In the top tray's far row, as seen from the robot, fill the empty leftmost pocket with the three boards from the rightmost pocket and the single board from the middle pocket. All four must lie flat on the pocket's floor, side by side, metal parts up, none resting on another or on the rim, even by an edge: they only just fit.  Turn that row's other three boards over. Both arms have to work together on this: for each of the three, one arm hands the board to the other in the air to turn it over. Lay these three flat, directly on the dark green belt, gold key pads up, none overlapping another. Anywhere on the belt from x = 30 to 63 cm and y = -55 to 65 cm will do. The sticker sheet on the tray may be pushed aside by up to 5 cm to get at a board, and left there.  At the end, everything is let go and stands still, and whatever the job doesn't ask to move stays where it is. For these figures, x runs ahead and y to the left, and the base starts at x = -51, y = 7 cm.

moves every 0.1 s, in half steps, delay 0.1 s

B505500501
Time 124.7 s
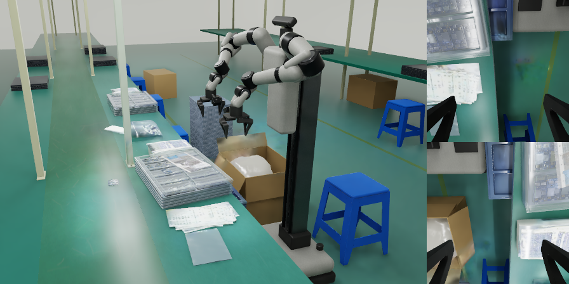C521 R500649748502600501405502468089e532560815 L528648661501600501595499533089e595561625

L503502503 B510501500
L503502503 B514501500
B518501500
B518502500
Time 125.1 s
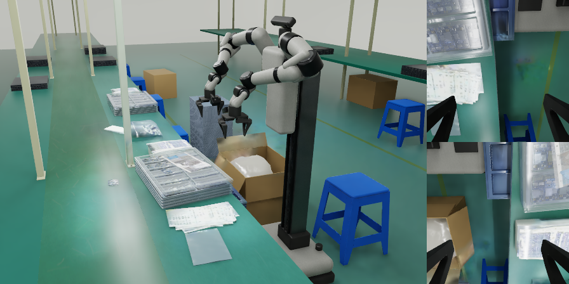C521 R498649747502600501405502468089e530560815 L526648661501600501595499533089e593561625

B519502500
B519503500
B519503500
B519503500
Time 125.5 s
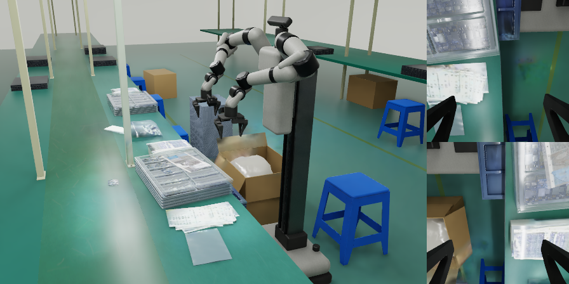C521 R494649746502600501405502468089e525560813 L521648659501600501595499533089e589561623

B518502500
B518502500
B518502500
B519503500
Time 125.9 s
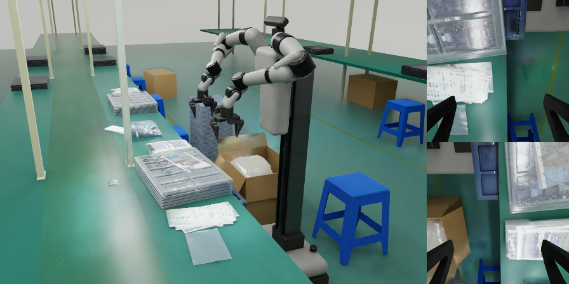C521 R489649744502600501405502468089e521560811 L517648657501600501595499533089e584561621

B519503500
B519503500
B519503500
B519502500
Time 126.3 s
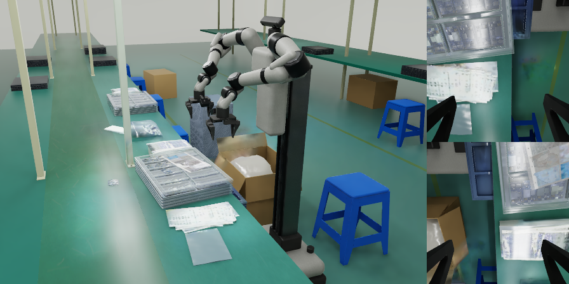C521 R485649742502600501405502468089e517560809 L512648655501600501595499533089e580561619

B519502500
B518502500
B518503500
B518503500
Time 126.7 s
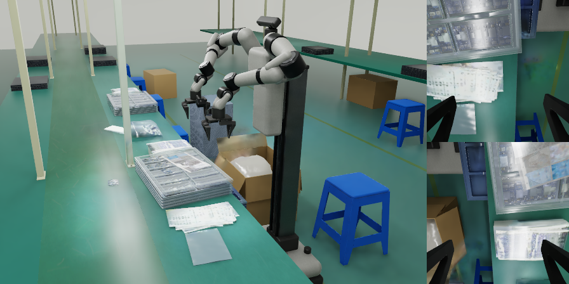C521 R480649740502600501405502468089e512560807 L508648653501600501595499533089e576561617

B519503500
B519503500
B519503500
B519503500
